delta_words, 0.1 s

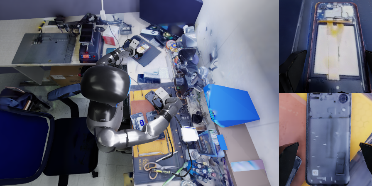R 121 752 267, -34 87 36, 74 1 67, 81. L -11 783 683, 51 63 59, 76 -1 -65, 81. Camera 800, 0 92 40, 100 0 0

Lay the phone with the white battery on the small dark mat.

R left 2 up 31 near 16 tipaway 1 cw 7 close 1 L right 0 tipaway 0 open 1
